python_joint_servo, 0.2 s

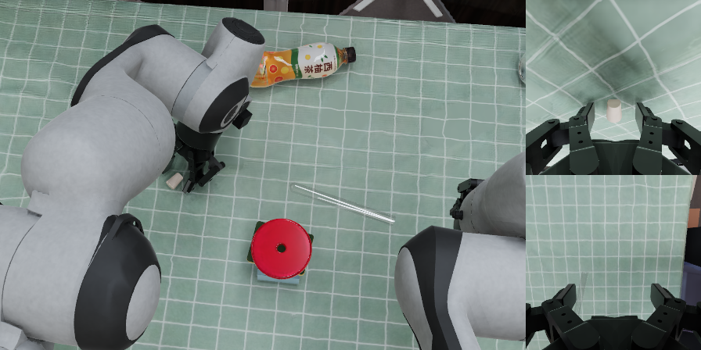R joints -6 -26 10 -151 4 124 45, 385 -226 248, -1 -2 -100, -100 -1 1, 85. L joints 0 39 -12 -103 22 107 -34, 505 209 23, -47 33 -82, -58 -82 0, 47. Camera 217 26 1088, 27 3 -96, 11 -99 0
right.servo_j([-0.106, -0.457, 0.170, -2.630, 0.076, 2.171, 0.781])
right.gripper.move(0.085)
left.servo_j([-0.007, 0.688, -0.202, -1.794, 0.382, 1.865, -0.596])
left.gripper.move(0.047)

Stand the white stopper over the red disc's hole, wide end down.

right.servo_j([-0.107, -0.478, 0.142, -2.637, 0.076, 2.158, 0.729])
